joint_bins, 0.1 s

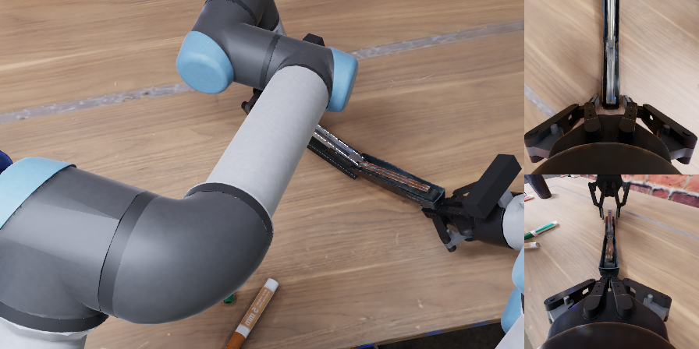R joints -224 -75 148 -169 -45 -82, 459 -268 42, 54 45 -71, 64 -77 0, 1. L joints -211 -39 66 -109 -110 110, 664 -98 24, -28 -23 -93, -64 77 0, 49. Camera 33 77 1138, 43 -9 -90, -20 -98 0

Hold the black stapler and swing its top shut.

128 128 128 128 128 128 0 131 133 120 139 117 135 149
